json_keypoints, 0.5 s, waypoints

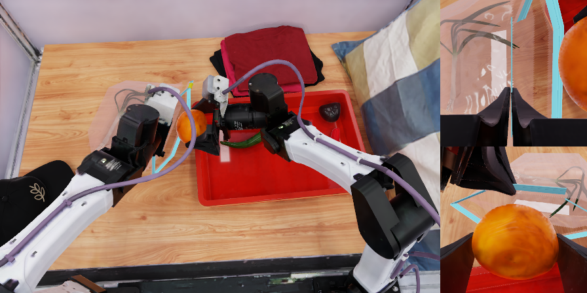R 367 62 177, 10 98 -19, 99 -11 -5, 84. L 369 148 165, 79 -16 -59, -34 -92 -21, 2. Camera 11 17 866, 40 -2 -92, -5 -100 0
{"right": {"points": [355.4, -55.2, 199.0, 315.6, 67.9, 179.3, 419.1, 56.4, 174.2]}, "left": {"points": [273.9, 166.8, 236.3, 365.1, 138.0, 163.0, 372.4, 157.7, 167.5]}}

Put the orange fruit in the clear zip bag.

{"right": {"points": [375.6, -31.2, 160.9, 361.2, 91.0, 144.9, 423.7, 82.0, 144.4]}, "left": {"points": [273.9, 166.8, 237.0, 365.4, 138.4, 164.1, 372.3, 156.7, 168.3]}}
